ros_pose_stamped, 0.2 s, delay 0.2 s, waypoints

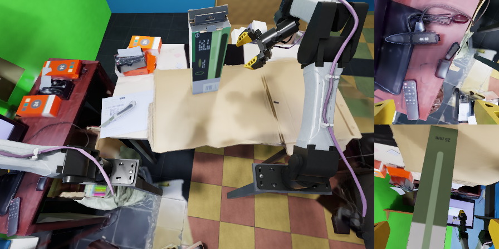R 471 -181 206, -10 77 -63, -95 -26 -17, 93. L -11 671 161, 19 9 -98, 30 -95 -3, 72. Camera -86 0 737, 42 5 -91, 4 -100 -4
right_pose: {position: {x: 0.4708, y: -0.1807, z: 0.2057}, orientation: {x: -0.739, y: 0.519, z: 0.290, w: 0.317}}
right_gripper: {position: 0.0930}
left_pose: {position: {x: -0.0113, y: 0.6707, z: 0.1611}, orientation: {x: -0.983, y: -0.151, z: -0.103, w: 0.029}}
left_gripper: {position: 0.0721}

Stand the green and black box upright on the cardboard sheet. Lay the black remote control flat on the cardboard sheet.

right_pose: {position: {x: 0.4813, y: -0.1462, z: 0.1797}, orientation: {x: -0.655, y: 0.570, z: 0.375, w: 0.325}}
left_pose: {position: {x: -0.1316, y: 0.6755, z: 0.0811}, orientation: {x: -0.984, y: -0.146, z: -0.097, w: 0.018}}
left_gripper: {position: 0.0717}
